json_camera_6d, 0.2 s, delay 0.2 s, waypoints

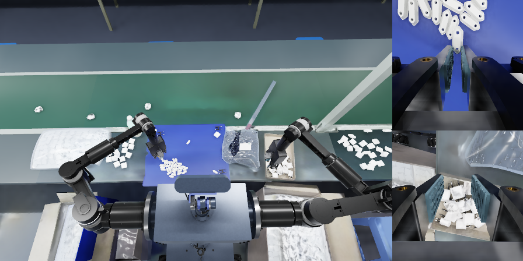R 403 181 1247, 1 48 88, -11 -87 48, 33. L -217 159 1377, 2 47 88, -84 48 -24, 9. Camera 1325, -1 -48 -88
{"right": {"position": [0.403, 0.181, 1.247], "rotation": [-0.994, 0.101, -0.043, -0.110, -0.873, 0.475], "gripper": 0.033}, "left": {"position": [-0.217, 0.159, 1.377], "rotation": [0.535, 0.739, -0.409, -0.845, 0.477, -0.243], "gripper": 0.009}}

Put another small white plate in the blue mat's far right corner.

{"right": {"position": [0.402, 0.180, 1.247], "rotation": [-0.994, 0.102, -0.048, -0.113, -0.870, 0.480], "gripper": 0.035}, "left": {"position": [-0.171, 0.110, 1.355], "rotation": [0.598, 0.714, -0.364, -0.798, 0.569, -0.196], "gripper": 0.005}}
